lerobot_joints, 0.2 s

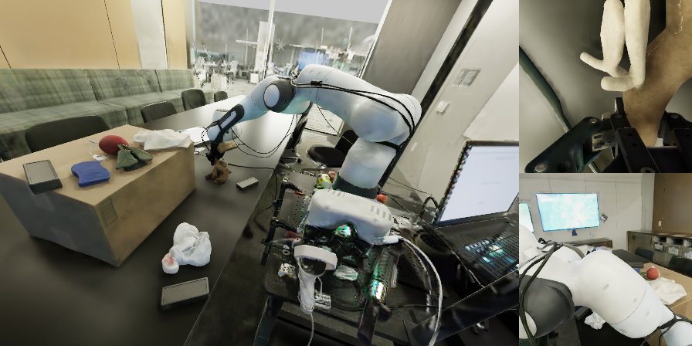R joints -32 81 7 -58 -9 147 -2, 680 -357 33, 13 -5 -99, 39 92 0, 28. Camera 195 564 627, 17 -84 -52, -95 -29 15
{"j1.pos": -32.3, "j2.pos": 80.8, "j3.pos": 6.8, "j4.pos": -57.8, "j5.pos": -8.9, "j6.pos": 146.8, "j7.pos": -1.9, "grip.pos": 32}

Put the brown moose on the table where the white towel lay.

{"j1.pos": -32.2, "j2.pos": 80.5, "j3.pos": 6.7, "j4.pos": -58.5, "j5.pos": -8.9, "j6.pos": 147.3, "j7.pos": -1.9, "grip.pos": 0}
